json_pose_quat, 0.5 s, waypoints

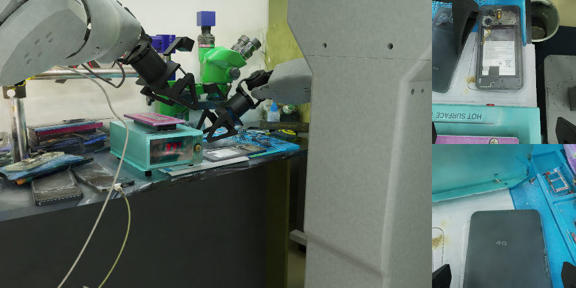R 522 -9 31, 15 80 -59, 98 -21 -5, 83. L 411 123 141, 2 -67 -74, -100 -4 0, 89. Camera -350 567 273, 79 -56 -25, -58 -82 0
{"right": {"position": [0.522, -0.009, 0.031], "rotation": [0.301, -0.701, -0.549, -0.340], "gripper": 0.083}, "left": {"position": [0.411, 0.123, 0.141], "rotation": [0.251, 0.672, -0.647, 0.258], "gripper": 0.089}}

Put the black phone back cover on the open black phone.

{"right": {"position": [0.521, -0.007, 0.011], "rotation": [0.298, -0.701, -0.550, -0.342]}, "left": {"rotation": [0.251, 0.671, -0.648, 0.258]}}
